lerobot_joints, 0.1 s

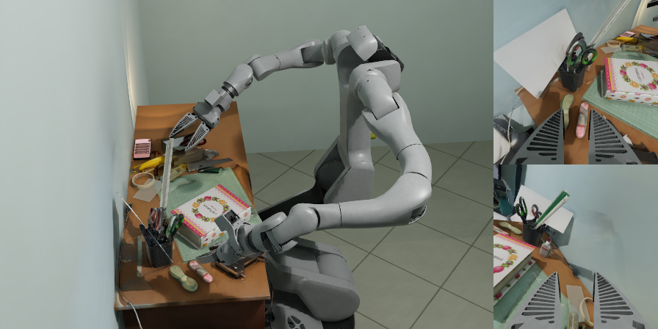R joints -91 -66 -4 -133 33 -32 15, 565 -125 207, 71 55 -45, 70 -56 43, 62. L joints 116 72 -26 -103 -45 27 -47, 498 351 119, 53 -53 -67, -71 -71 0, 46. Camera 510 1569 1261, -9 -82 -56, -99 10 0
{"right_j1.pos": -91.1, "right_j2.pos": -66.3, "right_j3.pos": -3.7, "right_j4.pos": -133.4, "right_j5.pos": 32.9, "right_j6.pos": -31.7, "right_j7.pos": 15.1, "right_grip.pos": 52, "left_j1.pos": 116.3, "left_j2.pos": 72.2, "left_j3.pos": -25.9, "left_j4.pos": -102.9, "left_j5.pos": -44.6, "left_j6.pos": 27.3, "left_j7.pos": -46.7, "left_grip.pos": 39}

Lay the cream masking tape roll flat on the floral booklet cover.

{"right_j1.pos": -81.0, "right_j2.pos": -56.9, "right_j3.pos": -11.7, "right_j4.pos": -123.7, "right_j5.pos": 42.1, "right_j6.pos": -38.3, "right_j7.pos": 1.9, "right_grip.pos": 52, "left_j1.pos": 116.3, "left_j2.pos": 72.2, "left_j3.pos": -25.9, "left_j4.pos": -102.9, "left_j5.pos": -44.6, "left_j6.pos": 27.3, "left_j7.pos": -46.7, "left_grip.pos": 40}
